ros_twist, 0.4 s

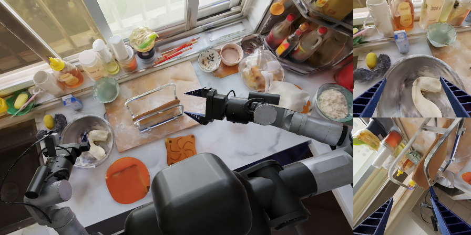R 356 -147 254, 62 68 -39, -73 32 -60, 74. L 435 323 164, 77 -22 -60, -25 -97 2, 103. Camera 132 -9 1065, 22 -10 -97, -39 -92 0

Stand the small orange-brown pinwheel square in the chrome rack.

right_twist: {linear: {x: -0.093, y: 0.084, z: -0.055}, angular: {x: -0.27, y: -0.28, z: 0.55}}
right_gripper: {position: 0.074}
left_twist: {linear: {x: 0.000, y: 0.000, z: 0.000}, angular: {x: 0.00, y: 0.00, z: 0.00}}
left_gripper: {position: 0.103}
